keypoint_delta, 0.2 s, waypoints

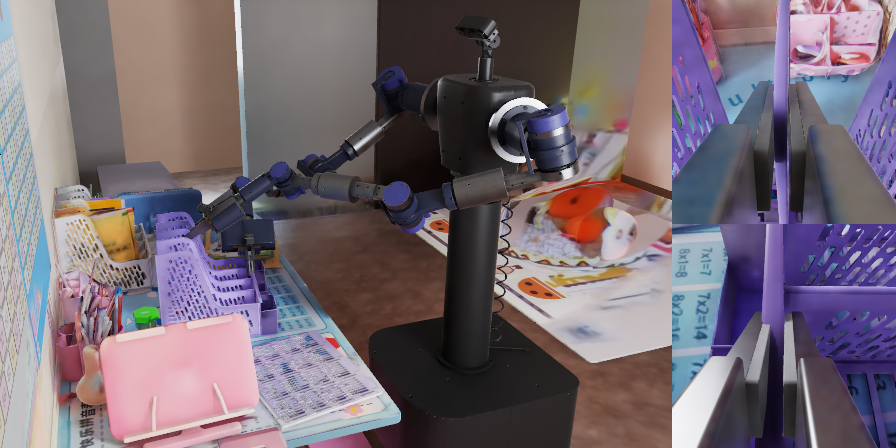R -245 780 1722, 15 63 -76, -98 -3 -22, 5. L -404 641 1651, -82 53 -22, -26 1 97, 5. Camera 881, 0 34 94, 100 0 0

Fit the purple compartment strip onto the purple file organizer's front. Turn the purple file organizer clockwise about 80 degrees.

R500504501493505502503505504 L500500502502501496499501505
